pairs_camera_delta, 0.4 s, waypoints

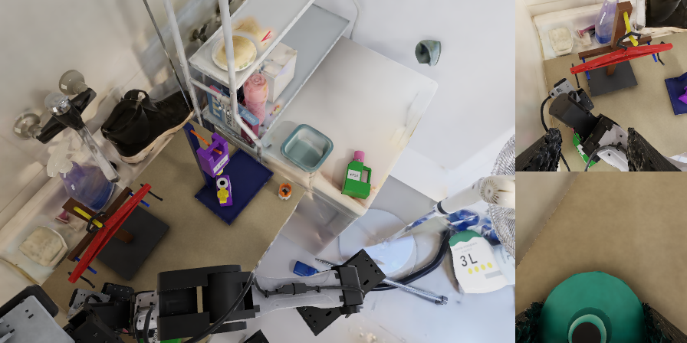R -389 335 836, -68 17 71, 18 -91 38, 61. L -238 194 429, -45 -21 87, 76 -61 25, 43. Camera 987, 0 -39 -92

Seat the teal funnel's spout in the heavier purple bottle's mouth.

R: position x=+34 y=-3 z=-77 rotation rx=-9.0 ry=-3.5 rz=-0.8 grip=-41 | L: position x=+4 y=-9 z=+1 rotation rx=+0.7 ry=+0.6 rz=+5.7 grip=-1
